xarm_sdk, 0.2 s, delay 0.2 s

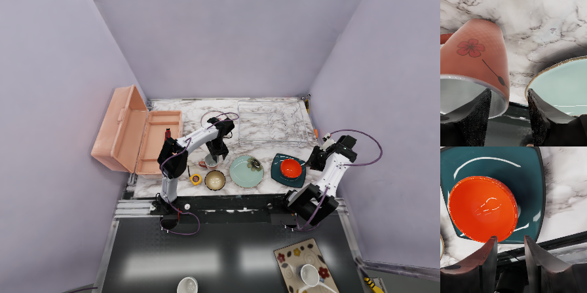R 174 -405 146, 42 2 -91, -38 -90 -20, 28. L 242 47 93, -3 3 -100, 38 -92 -4, 41. Camera -167 41 950, 49 0 -87, -1 -100 0
right.set_servo_cartesian([174.1, -405.5, 145.7, -167.8, -21.9, -27.4])
right.set_gripper_position(263)
left.set_servo_cartesian([241.7, 46.5, 93.4, -177.9, 0.9, 22.4])
left.set_gripper_position(387)

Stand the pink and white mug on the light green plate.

right.set_servo_cartesian([174.3, -405.5, 145.9, -167.9, -21.9, -27.4])
right.set_gripper_position(268)
left.set_servo_cartesian([239.9, 49.0, 87.7, -178.3, 0.3, 21.9])
left.set_gripper_position(395)
